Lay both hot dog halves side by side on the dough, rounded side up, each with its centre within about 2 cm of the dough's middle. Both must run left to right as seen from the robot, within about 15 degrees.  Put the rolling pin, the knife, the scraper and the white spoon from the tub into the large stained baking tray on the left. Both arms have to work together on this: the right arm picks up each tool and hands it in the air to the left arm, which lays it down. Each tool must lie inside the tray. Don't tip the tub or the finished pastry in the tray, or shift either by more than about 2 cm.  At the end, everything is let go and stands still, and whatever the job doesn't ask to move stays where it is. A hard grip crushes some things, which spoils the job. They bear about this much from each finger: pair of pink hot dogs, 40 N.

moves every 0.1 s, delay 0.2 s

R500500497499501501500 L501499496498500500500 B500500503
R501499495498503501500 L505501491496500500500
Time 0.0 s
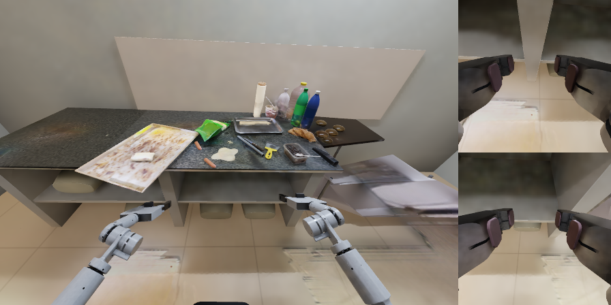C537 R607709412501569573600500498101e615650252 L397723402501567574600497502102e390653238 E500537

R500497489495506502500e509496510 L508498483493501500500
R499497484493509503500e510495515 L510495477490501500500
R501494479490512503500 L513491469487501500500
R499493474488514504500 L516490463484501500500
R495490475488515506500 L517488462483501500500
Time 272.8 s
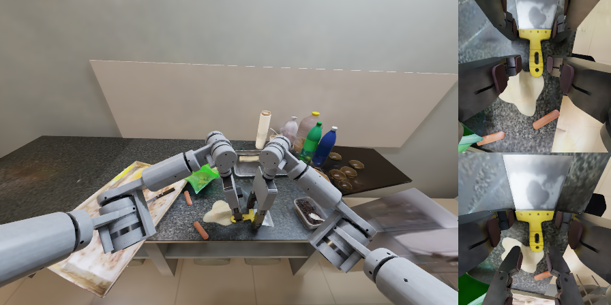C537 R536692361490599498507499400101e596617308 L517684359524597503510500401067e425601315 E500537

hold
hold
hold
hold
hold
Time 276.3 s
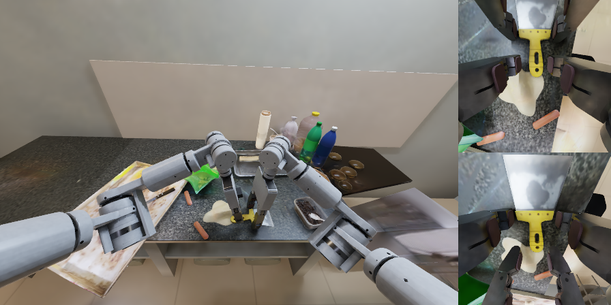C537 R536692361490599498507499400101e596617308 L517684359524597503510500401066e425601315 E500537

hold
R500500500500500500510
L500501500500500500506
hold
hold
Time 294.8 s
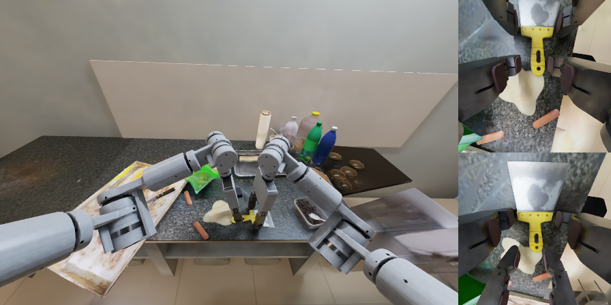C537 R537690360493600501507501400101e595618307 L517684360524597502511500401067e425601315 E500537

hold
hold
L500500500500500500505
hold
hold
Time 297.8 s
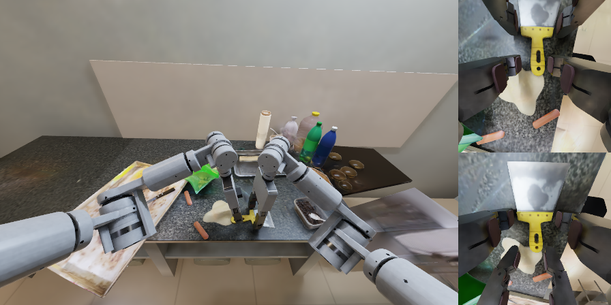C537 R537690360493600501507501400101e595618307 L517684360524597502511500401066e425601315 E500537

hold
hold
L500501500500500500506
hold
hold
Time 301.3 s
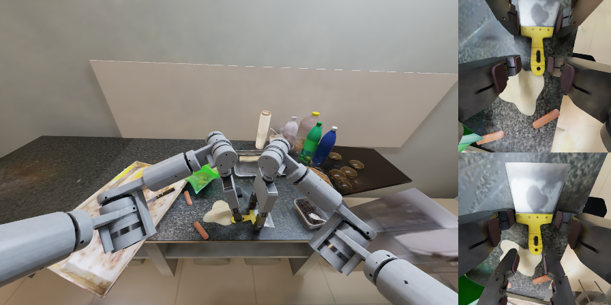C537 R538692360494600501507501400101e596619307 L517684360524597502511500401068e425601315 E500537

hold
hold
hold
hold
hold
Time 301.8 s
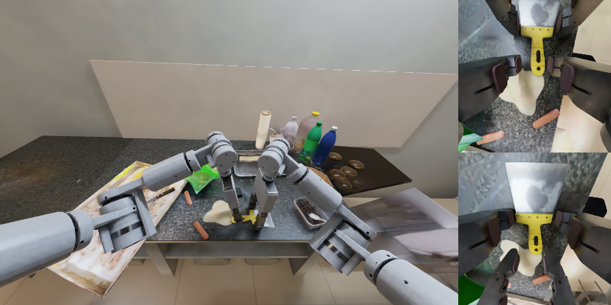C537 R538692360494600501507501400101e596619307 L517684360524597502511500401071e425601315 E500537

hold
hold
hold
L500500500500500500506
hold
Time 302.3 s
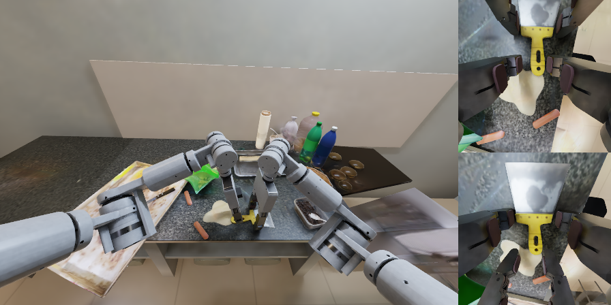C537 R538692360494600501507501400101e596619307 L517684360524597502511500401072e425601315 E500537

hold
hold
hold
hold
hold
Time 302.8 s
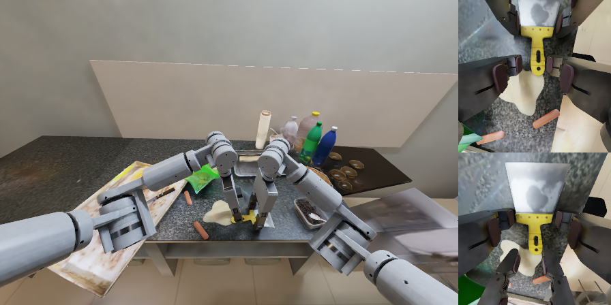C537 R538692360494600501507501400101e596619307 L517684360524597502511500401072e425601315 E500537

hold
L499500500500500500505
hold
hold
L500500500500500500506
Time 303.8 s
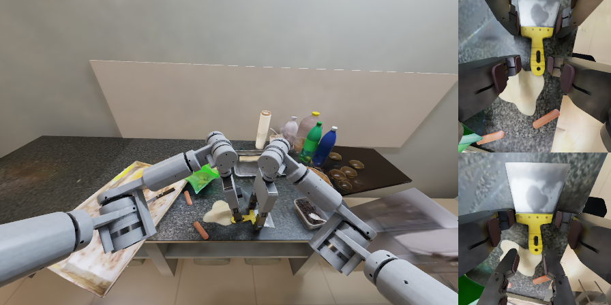C537 R538692360494600501507501400101e596619307 L517684359524597502511500401066e425601315 E500537

hold
hold
L500501500500500500506
hold
hold
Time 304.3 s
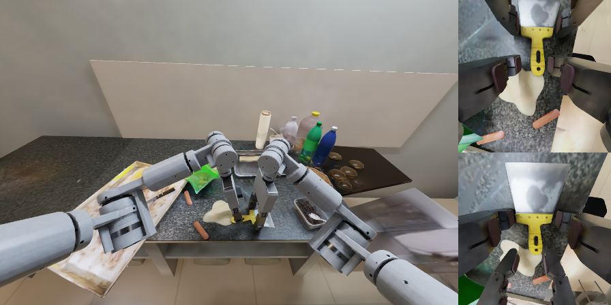C537 R538692360494600501507501400101e596619307 L517684359524597502511500401067e425601315 E500537

hold
hold
hold
hold
hold
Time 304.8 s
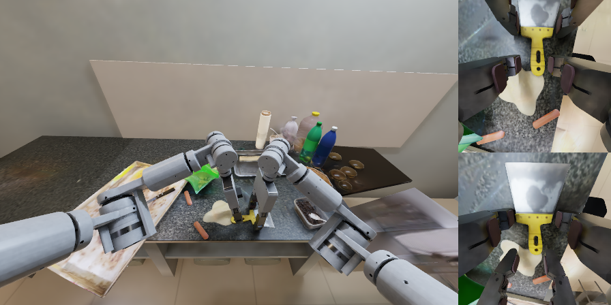C537 R538692360494600501507501400101e596619307 L517684359524597502511500401070e425601315 E500537

L500500500500500500505
hold
hold
hold
hold
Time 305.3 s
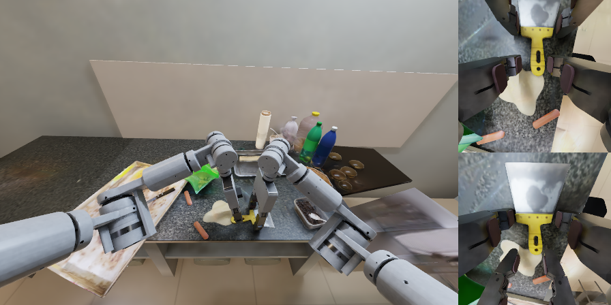C537 R538692360494600501507501400101e596619307 L517684359524597502511500401071e425601315 E500537

L500501500500500500505
hold
hold
L500500500500500500505
hold
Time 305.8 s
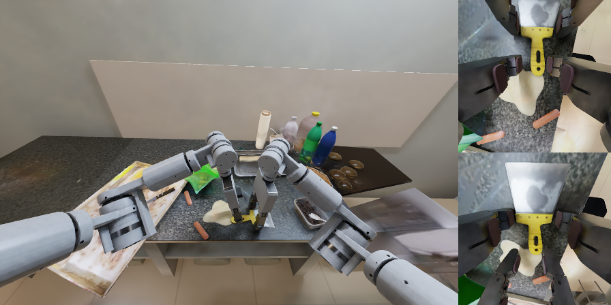C537 R538692360494600501507501400101e596619307 L517684359524597502511500401072e425601315 E500537

R500501500
R499502501
hold
L500500500500500500505
hold
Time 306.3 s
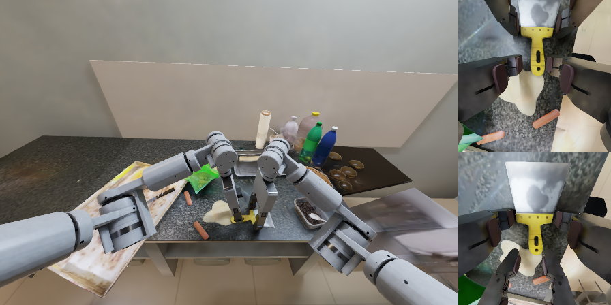C537 R538692360494600501507501400101e596619307 L517684359524597502511500401071e425601315 E500537

hold
L500500500500500500505
hold
hold
L500501500500500500506
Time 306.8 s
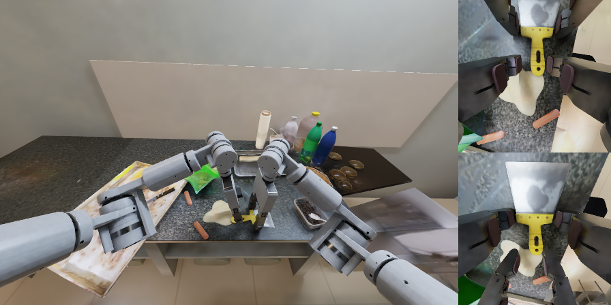C537 R538692360494600501507501400101e596619307 L517684359524597502511500401066e425601315 E500537

hold
hold
hold
hold
hold
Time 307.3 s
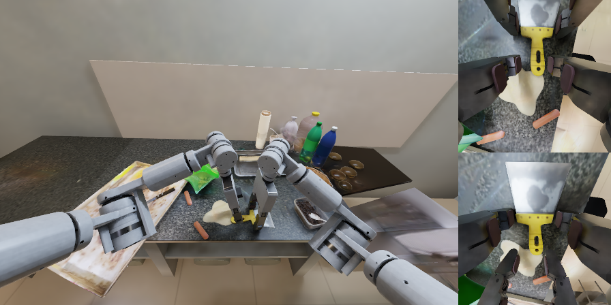C537 R538692360494600501507501400101e596619307 L517684359524597502511500401066e425601315 E500537

hold
hold
L500500500500500500505
hold
hold
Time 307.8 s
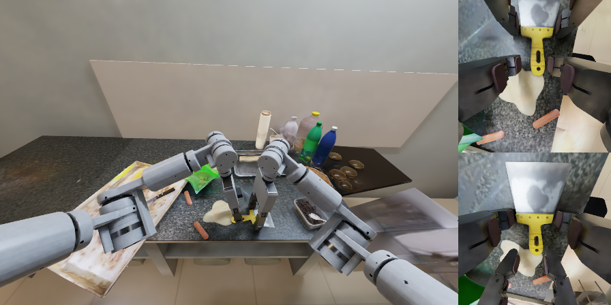C537 R538692360494600501507501400101e596619307 L517684359524597502511500401070e425601315 E500537

L500500500500500500506
R500501500500500501477
R500502500500500500477
L500500500500500500505
R500500500500500500506
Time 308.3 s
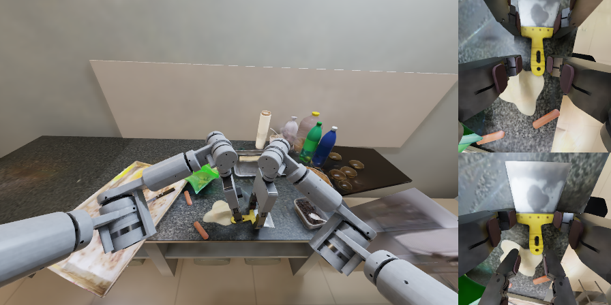C537 R538693361493600501507501400069e596619307 L517684359524597502511500401072e425601315 E500537

hold
hold
hold
L500501500500500500506
hold
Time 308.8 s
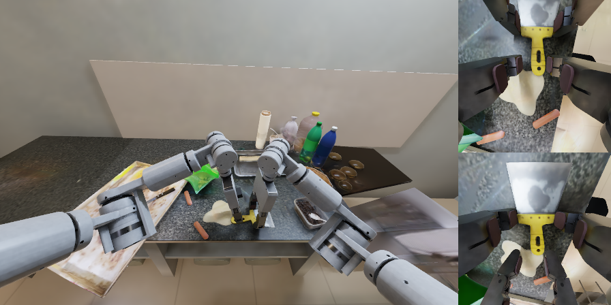C537 R538693361494600501507502400077e596619307 L517684359524597502511500401072e425601315 E500537

hold
hold
hold
hold
hold
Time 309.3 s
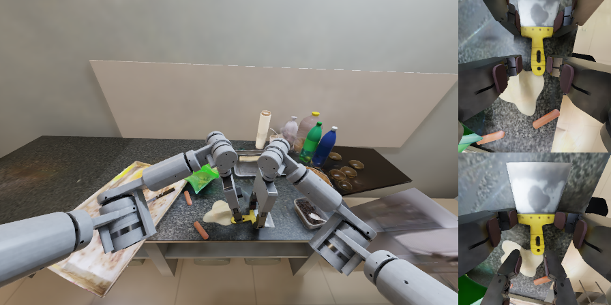C537 R538693361494600501507502400077e596619307 L517684359524597502511500401072e425601315 E500537

hold
L500500500500500500506
hold
hold
hold
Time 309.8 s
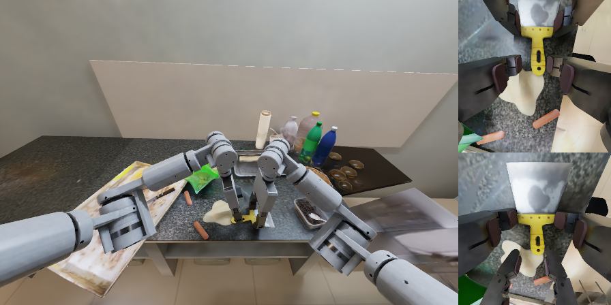C537 R538693361494600501507502400077e596619307 L517684359524597502511500401069e425601315 E500537

hold
hold
hold
hold
L500500500500500500505
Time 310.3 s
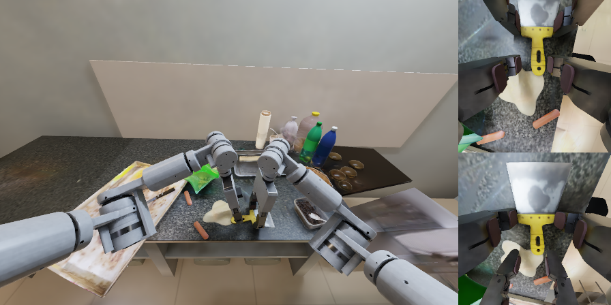C537 R538693361494600501507502400077e596619307 L517684359524597502511500401066e425601315 E500537

hold
hold
L500500500500500500506
hold
hold
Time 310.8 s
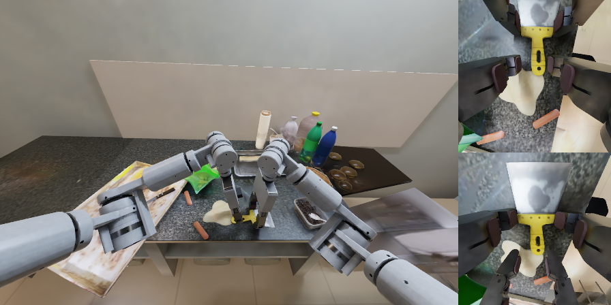C537 R538693361494600501507502400077e596619307 L517684359524597502511500401068e425601315 E500537

hold
hold
hold
hold
hold
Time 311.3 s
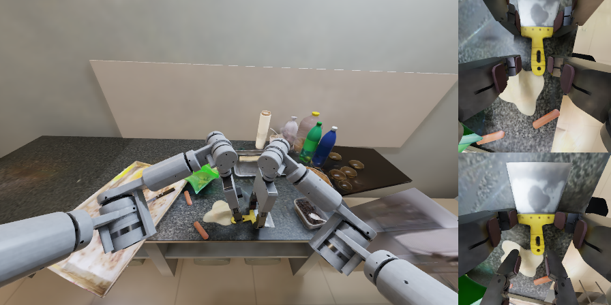C537 R538693361494600501507502400077e596619307 L517684359524597502511500401071e425601315 E500537

hold
hold
hold
L500501500500500500506
hold
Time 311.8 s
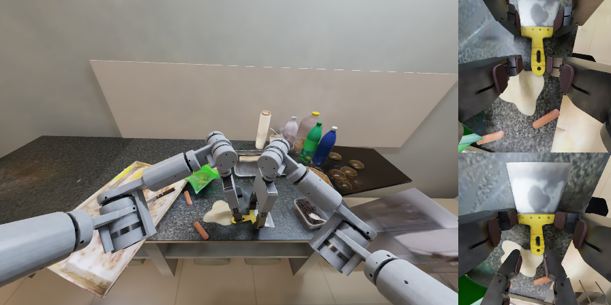C537 R538693361494600501507502400077e596619307 L517684359524597502511500401072e425601315 E500537

hold
hold
hold
hold
hold
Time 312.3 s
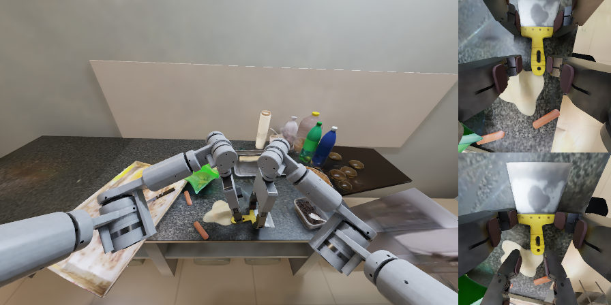C537 R538693361494600501507502400077e596619307 L517684359524597502511500401071e425601315 E500537

hold
L500500500500500500505
hold
hold
L500500500500500500506
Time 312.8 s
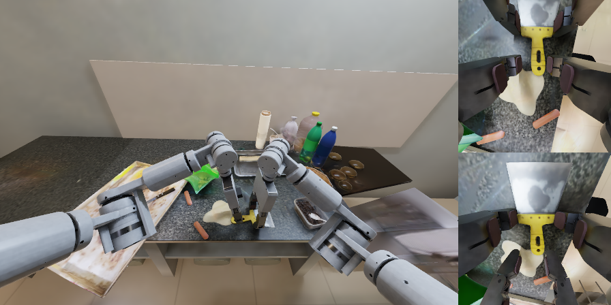C537 R538693361494600501507502400077e596619307 L517684359524597502511500401066e425601315 E500537

hold
hold
hold
hold
hold
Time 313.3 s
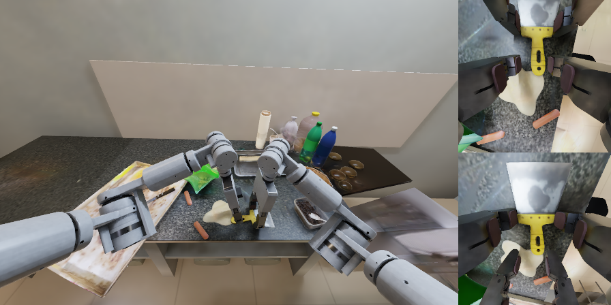C537 R538693361494600501507502400077e596619307 L517684359524597502511500401067e425601315 E500537

hold
hold
L500501500500500500505
hold
hold
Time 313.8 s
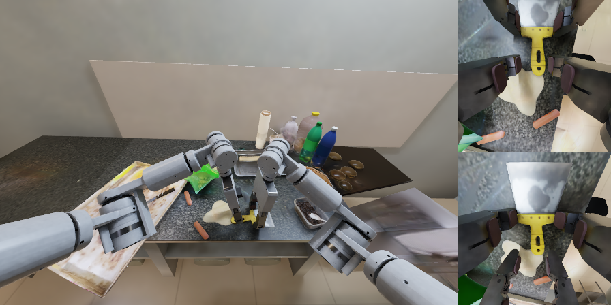C537 R538693361494600501507502400077e596619307 L517684359524597502511500401068e425601315 E500537

L500500500500500500505
hold
hold
hold
hold
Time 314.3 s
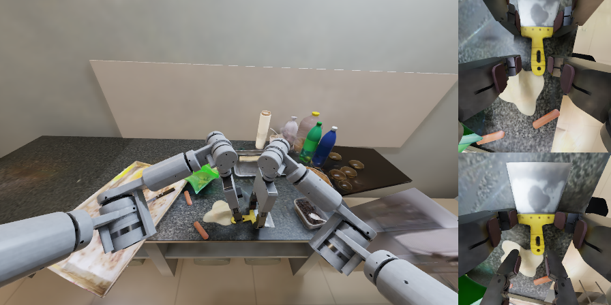C537 R538692361494600501507502400077e596619307 L517684359524597502511500401070e425601315 E500537

L501500500500500500506
hold
hold
hold
hold
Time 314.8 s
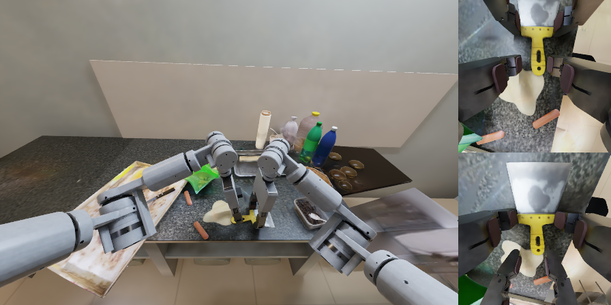C537 R538692361494600501507502400077e596619307 L517684359524597502511500401072e425601315 E500537

hold
hold
hold
L499500500500500500506
hold
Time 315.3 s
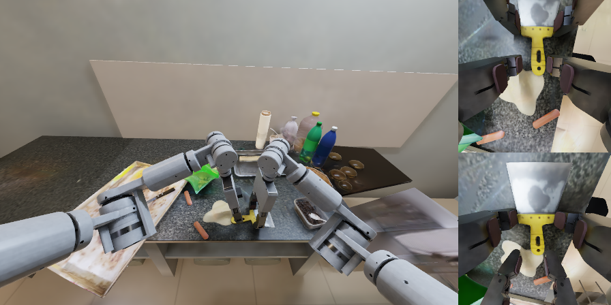C537 R538692361494600501507502400077e596619307 L517684359524597502511500401072e425601315 E500537

hold
L501500500500500500505
hold
hold
hold
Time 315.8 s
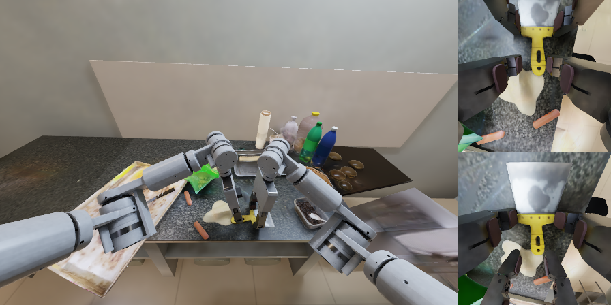C537 R538692361494600501507502400077e596619307 L516684360523597502511500401070e425601315 E500537

hold
L500501500500500500505
hold
hold
L500500500500500500505
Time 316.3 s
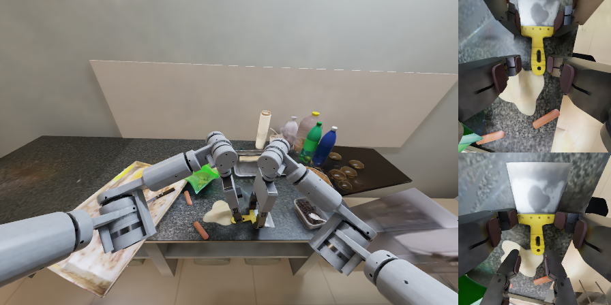C537 R538692361494600501507502400077e596619307 L516684360523597502511500401067e425601315 E500537

hold
hold
L500500500500500500505
hold
hold
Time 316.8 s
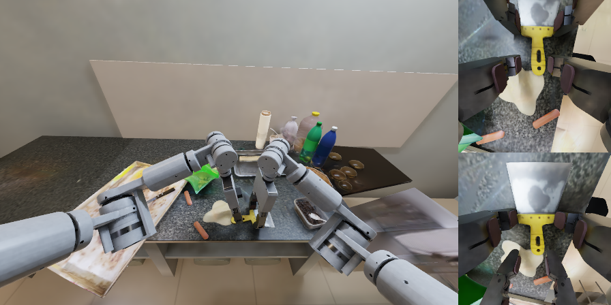C537 R538692361494600501507502400077e596619307 L516684360523597502511500401067e425601315 E500537

hold
hold
L500501500500500500505
hold
hold
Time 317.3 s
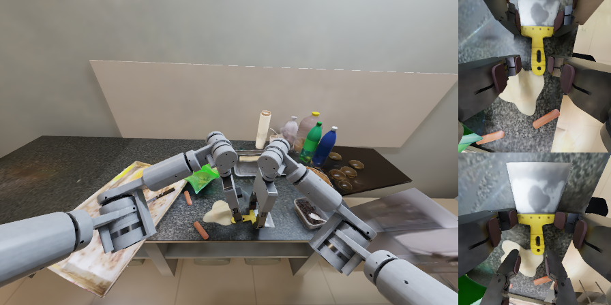C537 R538692361494600501507502400077e596619307 L516684360523597502511500401070e425601315 E500537

L500500500500500500506
hold
hold
hold
hold
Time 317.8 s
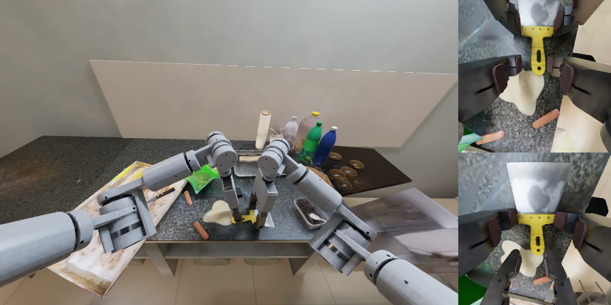C537 R538692361494600501507502400077e596619307 L516684360523597502511500401072e425601315 E500537

hold
hold
hold
hold
hold
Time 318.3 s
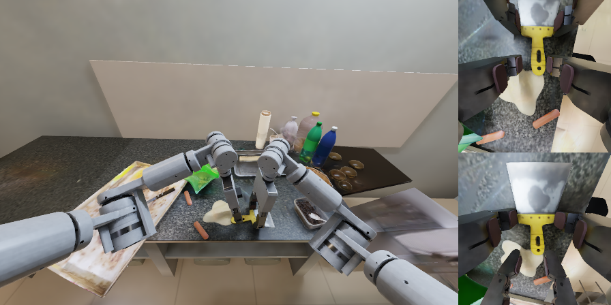C537 R538692361494600501507502400077e596618307 L516684360523597502511500401072e425601315 E500537

R500499499499501500522
R500497498498501500522 L500501500500500500505
R499497498497500500512
R499497499497500499500
R500497500 L500500500500500500505
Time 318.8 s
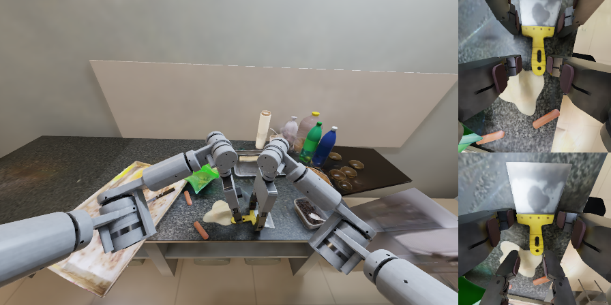C537 R538692360494600498506499400101e595618307 L516684360523597502511500401067e425601315 E500537

hold
hold
hold
hold
hold
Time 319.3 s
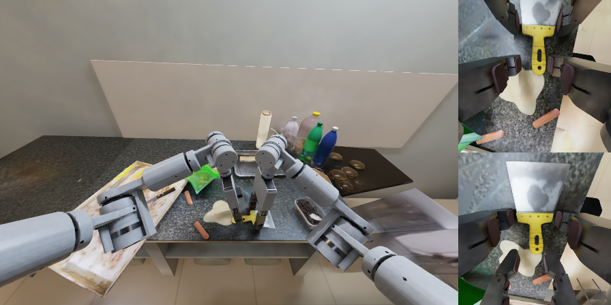C537 R539692360495600497506497400101e594616308 L517684359523597502511500401066e425601315 E500537

hold
hold
L499500500500500500506
hold
hold
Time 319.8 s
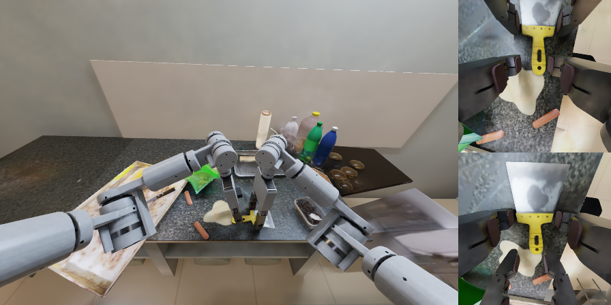C537 R538692360495600497506497400101e594616308 L517684359524597502511500401068e425601315 E500537

hold
hold
hold
hold
hold
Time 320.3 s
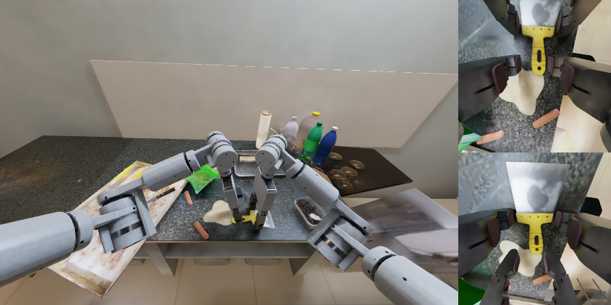C537 R538692360495600497506497400101e594616308 L517684359524597502511500401070e425601315 E500537

L500501500500500500505
hold
hold
L500500500500500500506
hold
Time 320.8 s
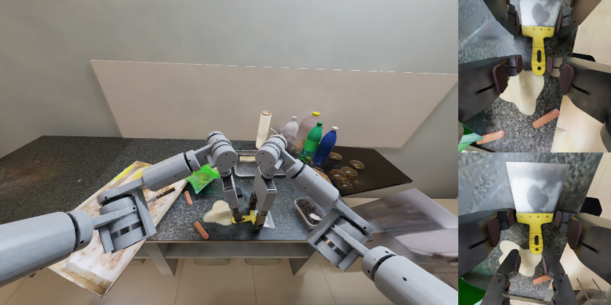C537 R538692360495600497506497400101e594616308 L517684359524597502511500401071e425601315 E500537

hold
hold
hold
hold
hold
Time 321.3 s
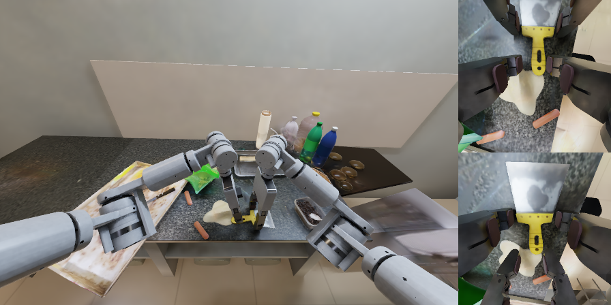C537 R538692360495600497506497400101e594616308 L517684359524597502511500401071e425601315 E500537

hold
L500500500500500500506
hold
hold
hold
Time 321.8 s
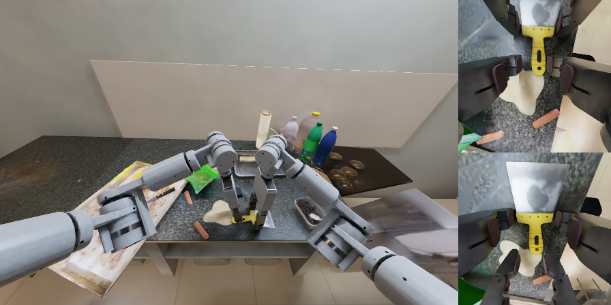C537 R538692360495600497506497400101e594616308 L517684359524597502511500401068e425601315 E500537

hold
hold
hold
hold
L500501500500500500505
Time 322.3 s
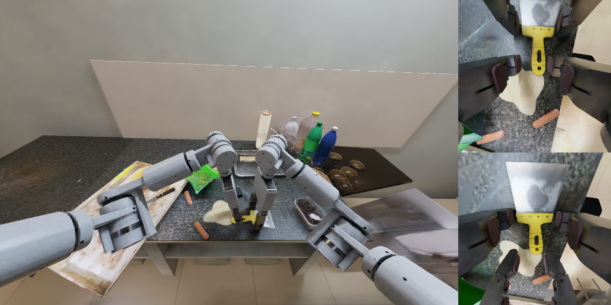C537 R538692360495600497506497400101e594616308 L517684359524597502511500401066e425601315 E500537

hold
hold
L501500500500500500505
hold
hold
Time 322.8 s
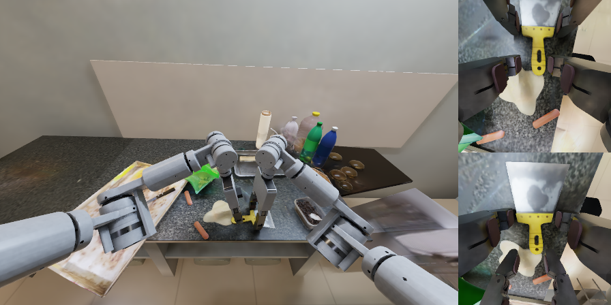C537 R538692360495600497506497400101e594616308 L517684359524597502511500401066e425601315 E500537

hold
hold
L500500500500500500505
hold
R500501499
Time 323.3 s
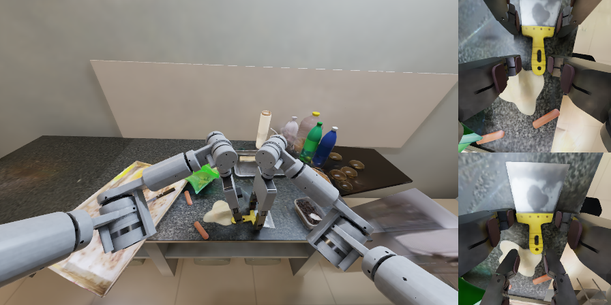C537 R538692360495600497506497400101e594616308 L517684359524597502511500401070e425601315 E500537

R500503499 L500501500500500500506
R500503499
R500502500
R500502500 L500500500500500500505
hold
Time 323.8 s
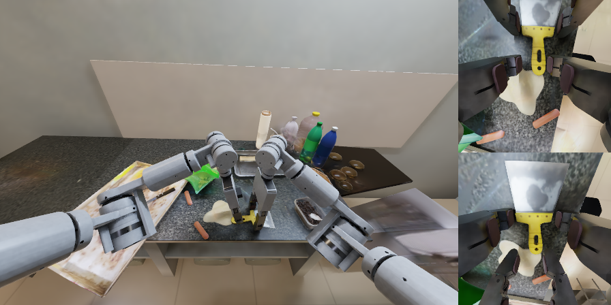C537 R538692359495600497506497400101e594616308 L517684359524597502511500401072e425601315 E500537

hold
hold
hold
hold
hold
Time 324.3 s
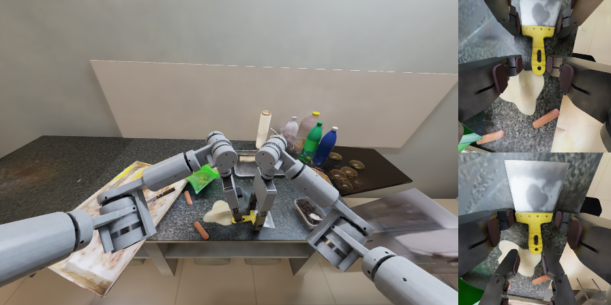C537 R538692359495600497506497400101e594616308 L517684359524597502511500401072e425601315 E500537

hold
L500500500500500500505
hold
hold
L500500500500500500505
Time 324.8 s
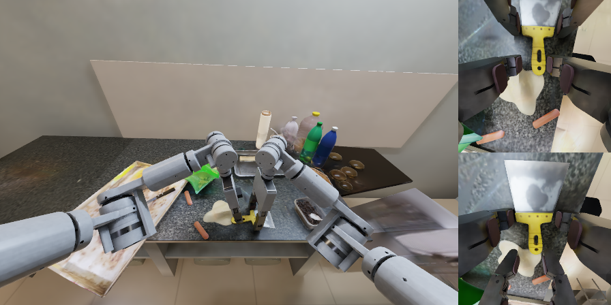C537 R538692359495600497506497400101e594616308 L517684359524597502511500401067e425601315 E500537

hold
hold
hold
hold
L500500500500500500505
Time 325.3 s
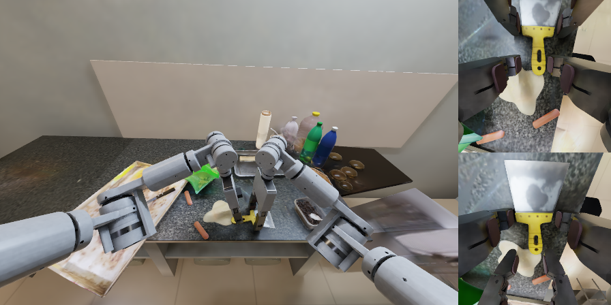C537 R538692359495600497506497400101e594616308 L517684359524597502511500401066e425601315 E500537

hold
hold
L500501500500500500505
hold
hold
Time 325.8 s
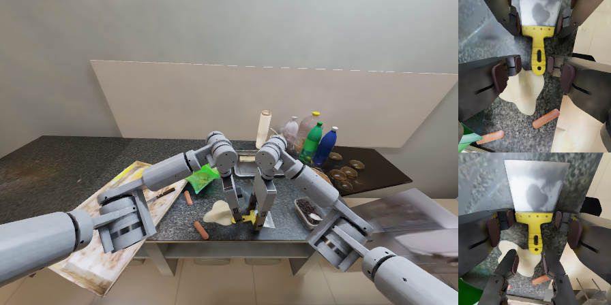C537 R538692359495600497506497400101e594616308 L517684359524597502511500401067e425601315 E500537

hold
hold
L500500500500500500505
hold
hold
